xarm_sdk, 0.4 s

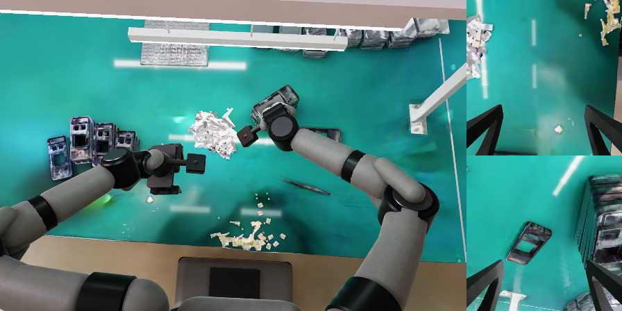R 497 -92 136, 16 -25 -96, 86 51 1, 75. L 335 167 162, -1 -34 -94, -100 -1 1, 75. Camera 76 19 1169, 31 1 -95, 7 -100 1
right.set_servo_cartesian([497.1, -92.2, 135.6, 179.3, 17.1, 120.3])
right.set_gripper_position(707)
left.set_servo_cartesian([335.4, 166.6, 162.2, 179.3, -19.6, -89.0])
left.set_gripper_position(706)

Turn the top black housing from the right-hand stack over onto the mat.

right.set_servo_cartesian([520.8, -76.9, 135.5, 179.4, 18.6, 123.7])
right.set_gripper_position(718)
left.set_servo_cartesian([338.7, 169.0, 160.1, 179.3, -21.3, -88.4])
left.set_gripper_position(710)
